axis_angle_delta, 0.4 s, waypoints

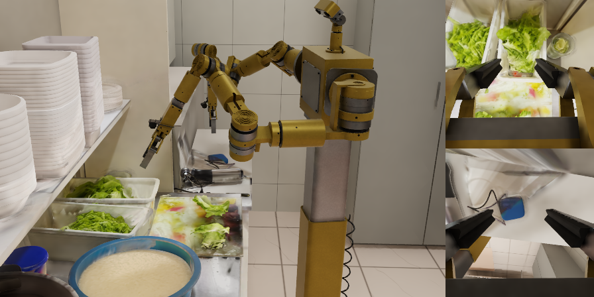R 364 -462 89, -1 1 -100, 0 -100 -1, 91. L 649 240 222, 50 -4 -86, -7 -100 1, 65. Camera 556 1836 842, -10 -93 -34, -99 10 0

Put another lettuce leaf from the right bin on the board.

right position: 0.0 0.0 0.0
left position: 11.2 0.7 -9.1; rotation: 0.70 0.19 0.68 0.1; gripper: 6.5
